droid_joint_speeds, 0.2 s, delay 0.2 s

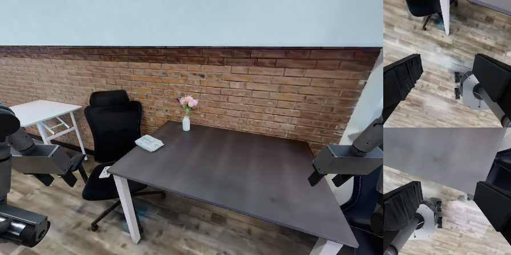R joints 140 -66 -55 -106 16 147 -4, 507 -455 257, 30 -1 -96, -3 -100 0, 72. L joints 34 78 -97 -113 -28 148 -33, 502 446 260, 28 1 -96, -3 -100 -2, 72. Base. Camera 77 1 669, 90 0 -44, 0 -100 0

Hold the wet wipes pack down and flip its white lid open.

[0.00, 0.00, 0.00, 0.00, 0.00, 0.00, 0.00, 0.01, 0.00, 0.00, 0.00, 0.00, 0.00, 0.00, 0.00, 0.00, 0.044, 0.013, 0.00]
